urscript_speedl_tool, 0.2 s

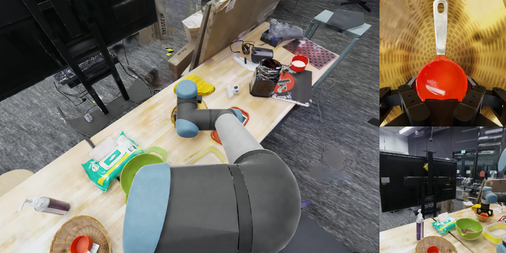R -6 744 456, 2 100 10, 97 0 -24, 68. Camera 771, 0 86 52, 100 0 0

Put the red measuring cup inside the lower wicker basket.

speedl(in_tool([0.001, 0.000, 0.007, 0.00, 0.00, 0.00]), a=5)
rq_move(171)
